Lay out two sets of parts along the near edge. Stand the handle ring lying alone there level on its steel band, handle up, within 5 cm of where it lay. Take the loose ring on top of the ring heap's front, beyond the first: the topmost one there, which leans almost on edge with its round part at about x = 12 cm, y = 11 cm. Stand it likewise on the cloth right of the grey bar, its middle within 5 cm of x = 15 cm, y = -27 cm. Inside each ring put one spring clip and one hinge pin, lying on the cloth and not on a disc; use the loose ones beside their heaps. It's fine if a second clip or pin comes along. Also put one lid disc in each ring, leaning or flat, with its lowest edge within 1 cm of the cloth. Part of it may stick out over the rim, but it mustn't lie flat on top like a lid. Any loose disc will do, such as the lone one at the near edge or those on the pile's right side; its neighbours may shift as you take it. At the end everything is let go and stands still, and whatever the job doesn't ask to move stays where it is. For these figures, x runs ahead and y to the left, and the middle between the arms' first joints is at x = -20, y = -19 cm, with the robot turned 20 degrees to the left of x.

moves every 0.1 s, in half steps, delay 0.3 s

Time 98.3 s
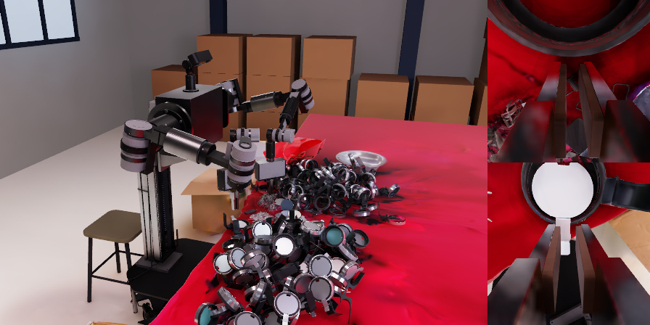C521 R493701646503599483426491434008e499636576 L534719719503600499593498536007e571601781

L498496501500500500506
L498490501
L498484501
L498482501
L500480500
L500478500
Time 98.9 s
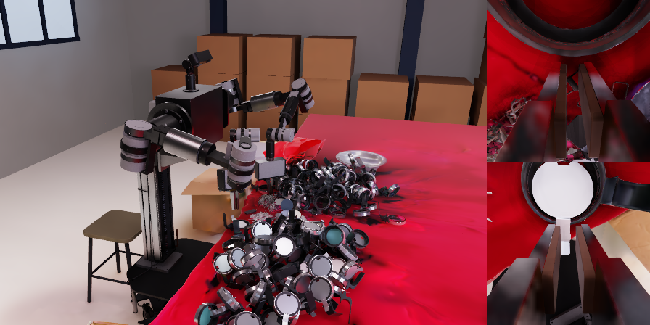C521 R493701646503599483426491434008e499636576 L533717720503600499593498536007e571600781

L497476503
L496476506
L498478505
L498480505
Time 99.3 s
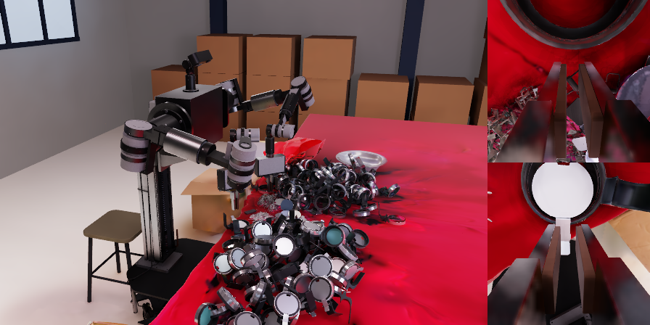C521 R493701646503599483426491434008e499636576 L533713720502600499593498536007e571597782

L499488504
hold
hold
hold
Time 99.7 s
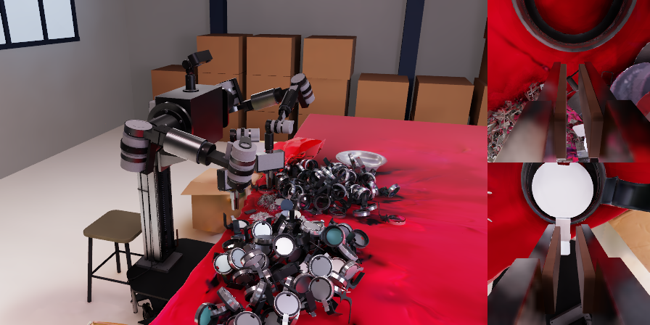C521 R493701646503599483426491434008e499636576 L532709721503600499593498536007e570594784

L497500510505504496500
L496502518511510494500
L495504521514512493500
L493504522514512493500
L493502522514514493500
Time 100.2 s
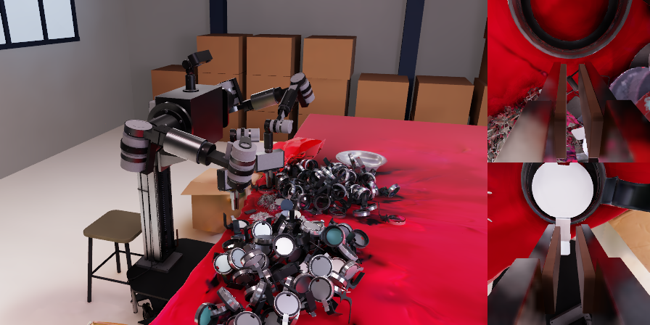C521 R493701646503599483426491434008e499636576 L532708723504600502594495534007e570593783

L494502524514514493500
L494508519513512493500
L495514517511510494500
L497520510507506495500
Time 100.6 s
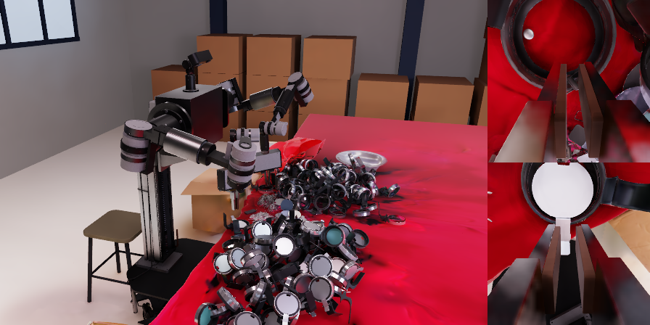C521 R493701646503599483426491434008e499636576 L531709728511599513596487523007e566592776

L499524503e503528490
L500524500e510532499
L498524501
L498516501
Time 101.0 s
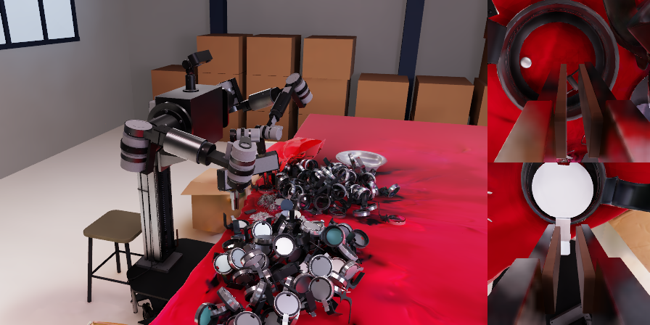C521 R493701646503599483426491434008e499636576 L530713731516597519597481516007e563593770

L500512500
L500506500500500500514
L500500500500500500507
hold
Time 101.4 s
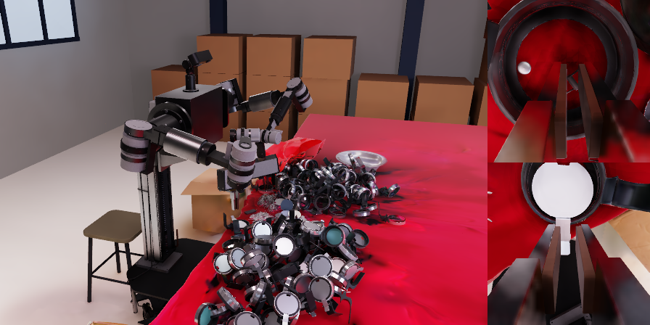C521 R493701646503599483426491434008e499636576 L530717731516597519597481516007e564597770

hold
hold
hold
hold
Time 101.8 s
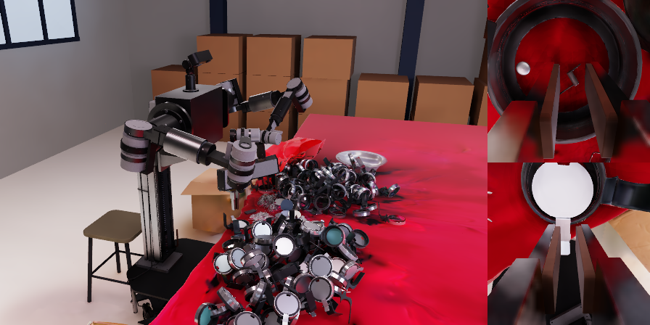C521 R493701646503599483426491434008e499636576 L530717731516597519597481516014e564597769

L500490500
L500480500
L500474500e507496513
L500474500e507498514
L499476498
L500474500
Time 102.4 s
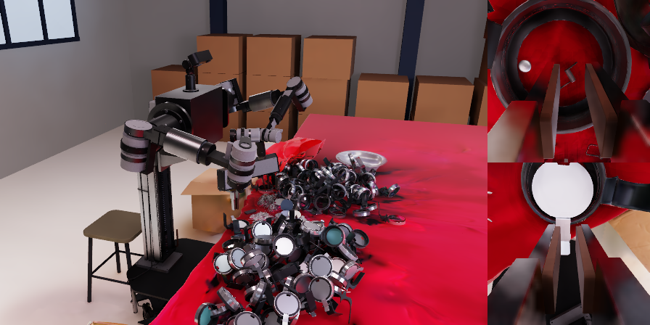C521 R493701646503599483426491434008e499636576 L530714731516597519597481516014e564596770

L500472500
L500474500
L500474500
L502474499
